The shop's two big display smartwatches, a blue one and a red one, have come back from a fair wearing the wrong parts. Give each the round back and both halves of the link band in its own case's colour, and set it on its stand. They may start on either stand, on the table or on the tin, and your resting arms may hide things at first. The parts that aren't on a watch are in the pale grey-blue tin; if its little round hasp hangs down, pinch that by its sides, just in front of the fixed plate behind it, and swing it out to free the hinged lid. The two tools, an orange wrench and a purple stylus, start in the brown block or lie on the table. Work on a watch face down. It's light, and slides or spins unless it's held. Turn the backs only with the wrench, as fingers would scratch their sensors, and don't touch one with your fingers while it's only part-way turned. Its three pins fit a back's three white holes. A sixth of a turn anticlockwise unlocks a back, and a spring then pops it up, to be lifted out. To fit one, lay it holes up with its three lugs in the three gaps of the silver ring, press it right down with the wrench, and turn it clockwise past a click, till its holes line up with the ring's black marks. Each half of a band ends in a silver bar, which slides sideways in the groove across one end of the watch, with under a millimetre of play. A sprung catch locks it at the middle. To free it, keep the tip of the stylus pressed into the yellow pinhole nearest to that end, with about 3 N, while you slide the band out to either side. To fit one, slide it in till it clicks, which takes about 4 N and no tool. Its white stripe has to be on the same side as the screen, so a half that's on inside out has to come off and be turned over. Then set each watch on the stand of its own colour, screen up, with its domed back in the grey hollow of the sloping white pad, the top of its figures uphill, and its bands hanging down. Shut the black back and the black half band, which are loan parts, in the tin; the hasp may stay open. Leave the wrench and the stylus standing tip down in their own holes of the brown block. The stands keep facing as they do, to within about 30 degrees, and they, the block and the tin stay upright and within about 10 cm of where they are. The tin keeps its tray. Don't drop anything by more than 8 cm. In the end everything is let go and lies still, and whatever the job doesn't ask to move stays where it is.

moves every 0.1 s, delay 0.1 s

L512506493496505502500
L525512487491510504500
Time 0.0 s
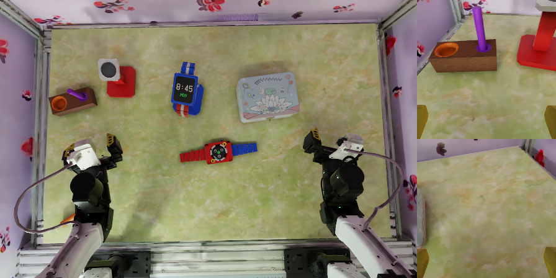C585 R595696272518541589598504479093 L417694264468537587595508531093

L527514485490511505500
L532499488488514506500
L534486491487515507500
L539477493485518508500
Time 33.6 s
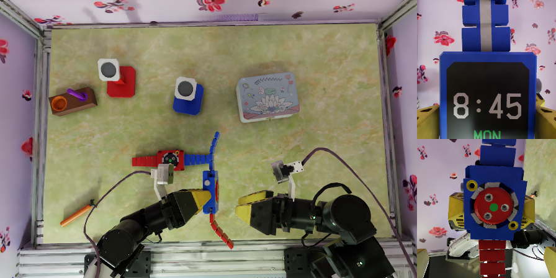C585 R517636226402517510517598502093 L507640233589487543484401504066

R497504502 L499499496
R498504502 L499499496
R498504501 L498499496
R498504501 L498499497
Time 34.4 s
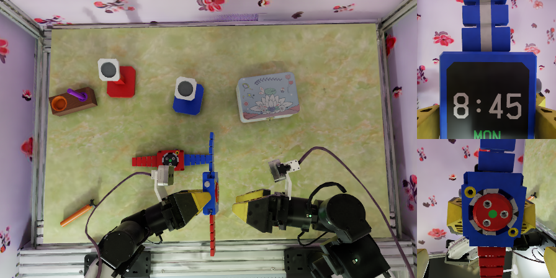C585 R516637227402517510517598502093 L507641232589486543483401503066

L499498499
hold
hold
hold
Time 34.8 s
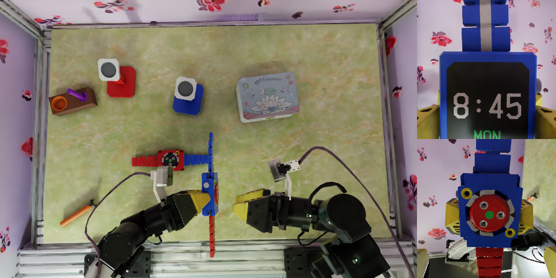C585 R516637227402517510517598502093 L506640232589485543483402502066

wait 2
R495500499499498500500
R490501498498497500500
R486501498498495500500
R485499498498495501500
R485496499499495501500
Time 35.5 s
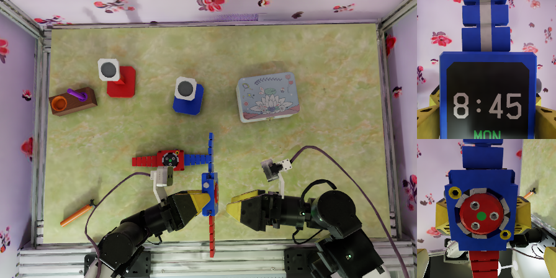C585 R513639226402519506519598499093 L506640232589485543483402502066

R485493498500495502500
R485490498501495502500
R487487499502496503500
R490485500503497503500
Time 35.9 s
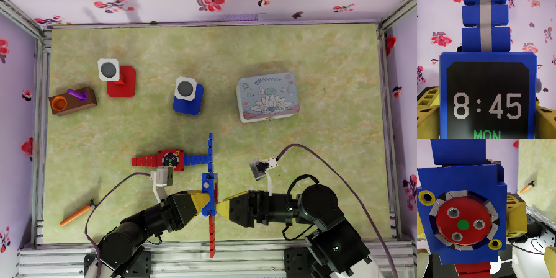C585 R509643225402520501520598495093 L506640232589485544483402502066

R490486500503496503500
R488488499502496502500 L502502499
R489489497502496502500 L502502498
R487489495502495502500 L504502496500503501490
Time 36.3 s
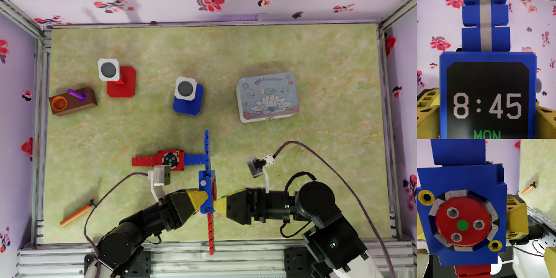C585 R508642227402519501519598496093 L505639233587484546482402501066

R485490494501494502500 L505502495500504501490
R486490494501494501500 L505503495499504501490
R487491493501495501500 L506504494499504501490
R489492491501495501500 L507505492499505501490
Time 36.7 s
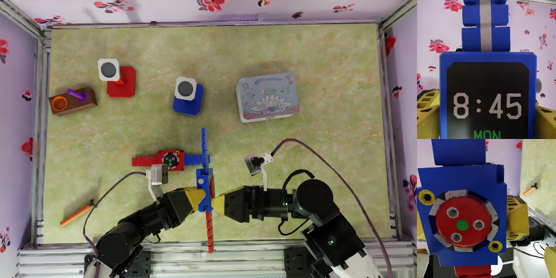C585 R507641228402519501519598497093 L504638234586483548481402500066

R490493491501495501500 L508505492499505502490
R490493491501495501500 L508506492499505502490
R490493491501495501500 L508506492499505502490
R490493491500495501500 L508506493499505502490
